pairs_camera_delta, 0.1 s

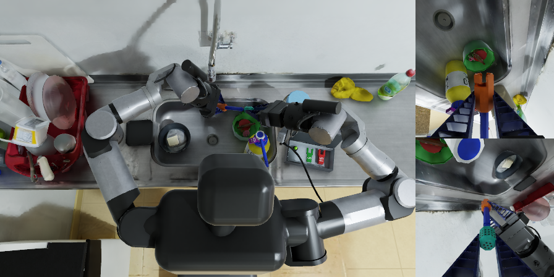R 150 -100 957, -65 -13 74, -69 52 -51, 24. L 56 -122 1057, 46 16 87, 25 -97 5, 28. Camera 1218, 0 -33 -94

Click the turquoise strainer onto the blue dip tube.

R: position x=-4 y=-1 z=+4 rotation rx=-0.1 ry=-0.1 rz=+0.0 grip=-24 | L: position x=+0 y=+0 z=+0 rotation rx=+0.1 ry=-0.1 rz=+0.0 grip=-28
